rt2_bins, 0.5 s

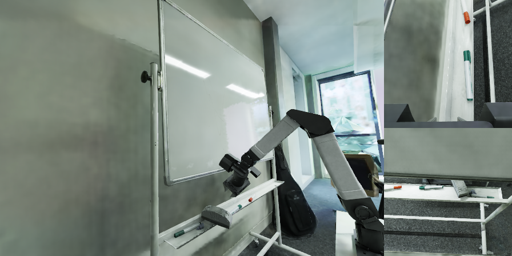R 461 2 139, 53 -62 -58, -76 -4 -65, 31. Camera 39 686 392, 69 -72 10, -72 -70 -3

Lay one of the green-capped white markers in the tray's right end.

0 128 125 125 128 128 128 142
